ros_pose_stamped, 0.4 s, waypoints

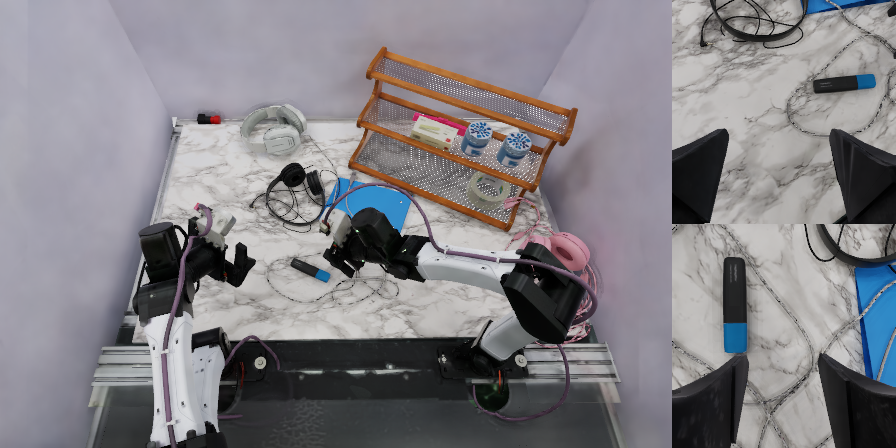R 248 29 90, 41 67 -62, 89 -44 12, 57. L 207 257 181, 72 -49 -49, -54 -84 5, 87. Camera -167 45 956, 49 -1 -87, -1 -100 1
right_pose: {position: {x: 0.2477, y: 0.0285, z: 0.0902}, orientation: {x: -0.750, y: -0.496, z: -0.397, w: 0.184}}
right_gripper: {position: 0.0575}
left_pose: {position: {x: 0.2071, y: 0.2569, z: 0.1809}, orientation: {x: 0.831, y: -0.230, z: 0.480, w: 0.160}}
left_gripper: {position: 0.0867}

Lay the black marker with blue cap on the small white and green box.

right_pose: {position: {x: 0.2400, y: 0.0852, z: 0.1032}, orientation: {x: -0.740, y: -0.473, z: -0.415, w: 0.238}}
right_gripper: {position: 0.0588}
left_pose: {position: {x: 0.2071, y: 0.2569, z: 0.1808}, orientation: {x: 0.831, y: -0.230, z: 0.480, w: 0.160}}
left_gripper: {position: 0.0872}
